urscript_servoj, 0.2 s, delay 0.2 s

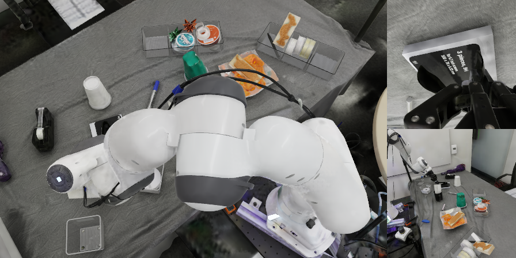R joints 58 40 -18 -110 -37 146 113, 533 348 55, 40 -33 -86, 63 77 -1, 6. Camera 14 371 1055, 35 -29 -89, -65 -76 -1
servoj([1.0115, 0.7068, -0.3206, -1.9119, -0.6489, 2.5492, 1.9694])
rq_move(238)

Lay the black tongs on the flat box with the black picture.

servoj([1.0201, 0.7474, -0.3387, -1.8953, -0.6728, 2.5781, 1.9951])
rq_move(255)
